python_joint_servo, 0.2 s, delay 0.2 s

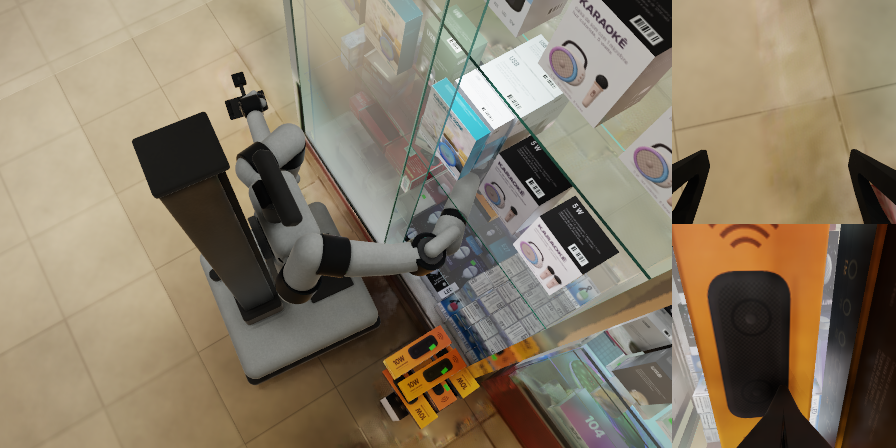R joints -69 16 -62 -68 -13 35 -74, 627 -63 49, 12 1 -99, 99 9 12, 0. L joints 10 -1 85 -99 7 59 -2, 124 629 -199, 6 57 -82, 99 -10 0, 89. Torso joints 200. Base. Camera -44 -480 1554, 14 31 -94, 91 -42 0
right.servo_j([-1.204, 0.275, -1.081, -1.181, -0.227, 0.612, -1.293])
right.gripper.move(0.000)
left.servo_j([0.176, -0.017, 1.478, -1.725, 0.124, 1.034, -0.037])
left.gripper.move(0.089)
torso.move(0.200)
base.move(0.000, 0.000, 0.000)

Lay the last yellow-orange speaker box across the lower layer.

right.servo_j([-1.217, 0.282, -1.089, -1.187, -0.207, 0.615, -1.333])
right.gripper.move(0.040)
